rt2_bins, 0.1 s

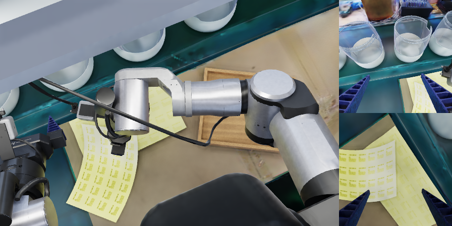R 394 34 64, 14 23 -96, 85 -53 0, 103. L 439 217 213, 80 -12 -59, -15 -99 1, 103. Camera 134 8 1120, 22 -10 -97, -40 -92 0

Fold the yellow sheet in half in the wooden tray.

0 128 130 123 128 129 128 101 128 128 128 128 128 128 0
